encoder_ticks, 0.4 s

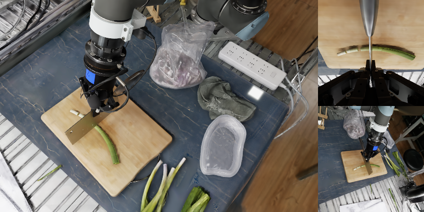R joints -12 -87 110 -132 -89 -184, 604 -12 101, 35 -3 -94, 10 100 0, 3. Camera 793 317 754, -41 -27 -87, -60 80 4
1909,1059,3298,552,1040,-50,3

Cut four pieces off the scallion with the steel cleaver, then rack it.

1909,1064,3304,541,1040,-50,0
